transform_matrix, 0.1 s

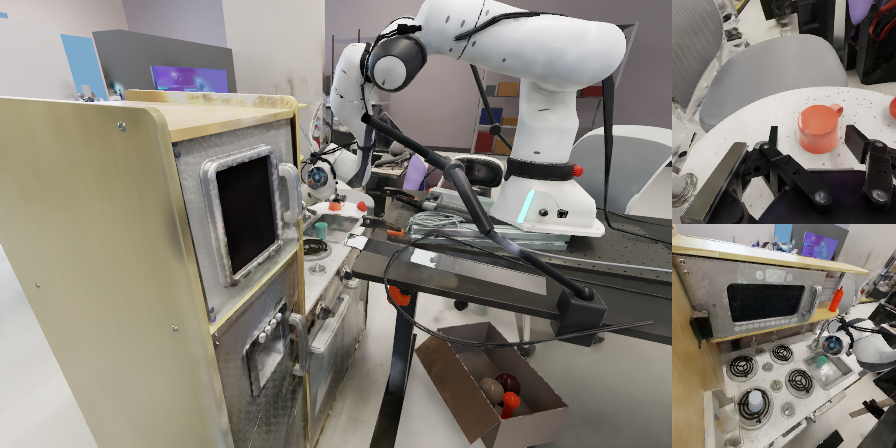R 638 -297 60, 23 -85 -47, -96 -14 -23, 72. Camera 148 819 469, 35 -85 -40, -92 -39 0
matrix: -0.128 -0.964 0.234 0.638 -0.504 -0.140 -0.852 -0.297 0.854 -0.227 -0.467 0.060; gripper: 0.072

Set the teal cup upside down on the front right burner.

matrix: -0.327 -0.920 0.217 0.614 -0.612 0.031 -0.790 -0.280 0.720 -0.391 -0.573 0.063
